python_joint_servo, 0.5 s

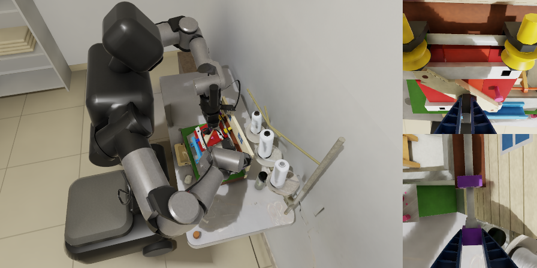R joints -34 -81 46 -121 123 -46 51, 403 -228 168, 44 28 -85, 88 4 47, 22. L joints -92 36 -84 -102 84 74 -4, 317 6 167, 5 -1 -100, 10 -99 1, 10. Camera 115 -677 1085, 14 58 -80, 97 -23 0
right.servo_j([-0.596, -1.416, 0.804, -2.118, 2.148, -0.798, 0.892])
right.gripper.move(0.022)
left.servo_j([-1.611, 0.624, -1.472, -1.787, 1.465, 1.288, -0.071])
left.gripper.move(0.010)

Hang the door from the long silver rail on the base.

right.servo_j([-0.602, -1.398, 0.807, -2.125, 2.171, -0.818, 0.912])
right.gripper.move(0.000)
left.servo_j([-1.608, 0.625, -1.473, -1.788, 1.462, 1.287, -0.067])
left.gripper.move(0.000)
